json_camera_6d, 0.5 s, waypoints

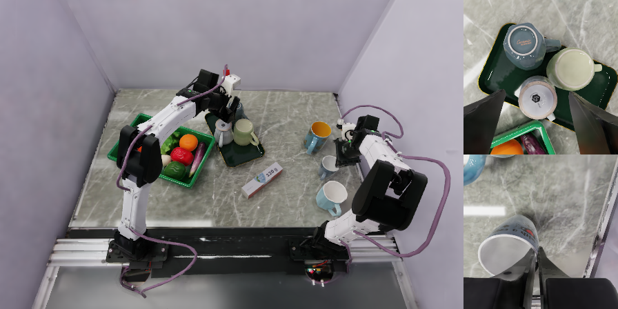R 415 33 896, 1 16 99, 100 -5 0, 6. L -23 -175 923, 53 -11 84, 72 58 -38, 88. Camera 863, 2 -51 -86
{"right": {"position": [0.415, 0.033, 0.896], "rotation": [-0.048, -0.987, 0.155, 0.999, -0.048, 0.001], "gripper": 0.006}, "left": {"position": [-0.023, -0.175, 0.923], "rotation": [0.440, -0.809, -0.390, 0.722, 0.577, -0.382], "gripper": 0.088}}

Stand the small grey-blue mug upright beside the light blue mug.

{"right": {"position": [0.408, 0.045, 0.899], "rotation": [0.001, -0.987, 0.162, 1.000, 0.006, 0.028], "gripper": 0.000}, "left": {"position": [-0.030, -0.149, 0.940], "rotation": [0.540, -0.777, -0.322, 0.686, 0.629, -0.366], "gripper": 0.088}}
